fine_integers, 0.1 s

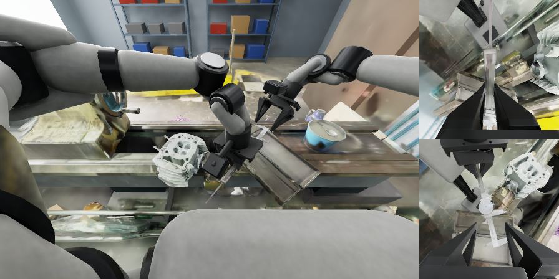R 413 -115 230, -38 48 -79, 79 61 -1, 55. L 288 -15 184, -8 -10 -99, 62 78 -12, 15. Base. Camera 64 59 518, 70 0 -72, 0 -100 0
41343,-11462,23029,-11173,-22621,-3729,5547,28809,-1465,18397,-10179,-29226,1790,1454,0,0,0

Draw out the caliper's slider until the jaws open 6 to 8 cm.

41163,-11360,23017,-11079,-22651,-3642,5560,28810,-1462,18397,-10173,-29216,1791,0,-19,14,-3
